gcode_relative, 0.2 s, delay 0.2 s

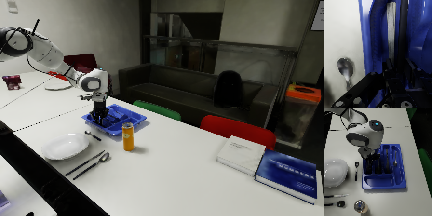R 636 78 25, -16 0 -99, 99 -6 -16, 24. Camera 9 -831 626, 75 51 -42, 57 -82 3

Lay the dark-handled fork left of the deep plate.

G91 G1 X0.6 Y0.6 Z-0.2 A0.0 B0.0 C0.0 S23.8
